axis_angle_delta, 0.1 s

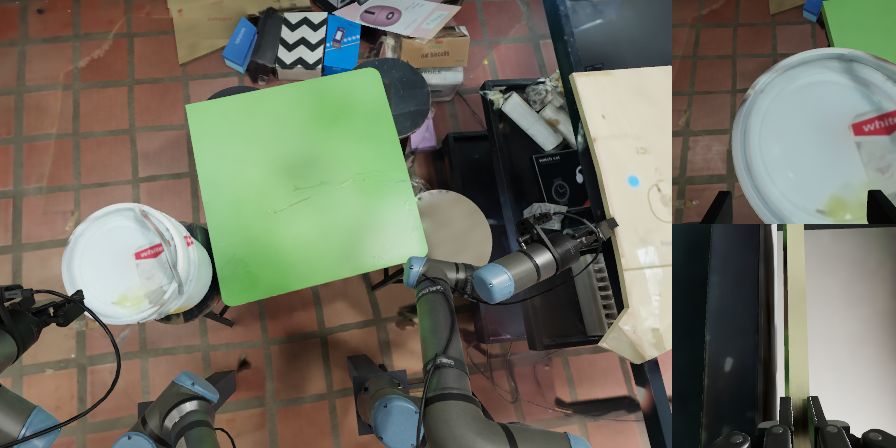R 396 -781 427, 34 -94 -3, 1 -3 100, 13. L 368 357 425, 47 0 -88, -1 -100 0, 87. Camera 296 -139 1227, 20 -7 -98, -11 -99 5

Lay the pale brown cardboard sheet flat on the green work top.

right position: -0.3 1.0 1.6; rotation: -0.92 -0.38 0.00 0.9; gripper: 0.0
left gripper: 8.8
